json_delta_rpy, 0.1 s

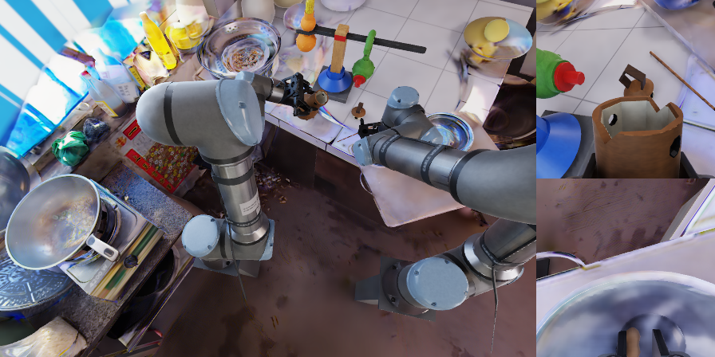R 435 -195 30, -9 -2 -100, 98 20 -9, 23. L 584 67 141, 35 -72 -60, -92 -15 -36, 58. Camera -108 3 973, 38 19 -91, 21 -97 -11

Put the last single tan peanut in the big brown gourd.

{"right": {"position": {"x": -0.2, "y": 0.1, "z": -0.7}, "rotation": {"roll": -0.1, "pitch": 0.0, "yaw": 0.1}, "grip": 0.23}, "left": {"grip": 0.20}}
